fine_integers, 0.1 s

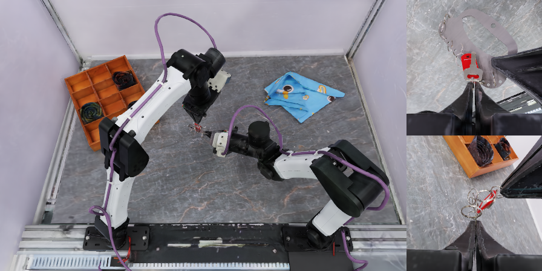R 297 20 138, 36 92 -14, 77 -22 60, 2. L 324 49 186, 17 -12 -98, -58 -81 -1, 1. Camera -164 2 955, 49 4 -87, 1 -100 -4
29654,2018,13843,-12904,-16999,-17908,184,32432,4880,18587,29221,-9362,3080,149

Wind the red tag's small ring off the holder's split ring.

30218,1857,13420,-13008,-16889,-18123,0,32641,4948,17793,29401,-8837,3027,0
